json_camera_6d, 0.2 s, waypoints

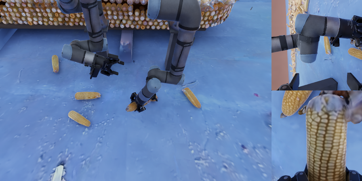R -14 116 1111, -39 49 78, 51 82 -25, 57. L -86 -127 926, 89 24 38, -45 56 69, 88. Camera 1047, 1 -61 -79
{"right": {"position": [-0.014, 0.116, 1.111], "rotation": [0.765, -0.299, 0.570, 0.511, 0.821, -0.254], "gripper": 0.057}, "left": {"position": [-0.086, -0.127, 0.926], "rotation": [0.050, 0.790, -0.611, -0.448, 0.564, 0.693], "gripper": 0.088}}

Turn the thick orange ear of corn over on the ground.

{"right": {"position": [-0.015, 0.115, 1.111], "rotation": [0.764, -0.297, 0.573, 0.509, 0.823, -0.252], "gripper": 0.016}, "left": {"position": [-0.086, -0.127, 0.925], "rotation": [0.050, 0.790, -0.612, -0.448, 0.565, 0.693], "gripper": 0.088}}
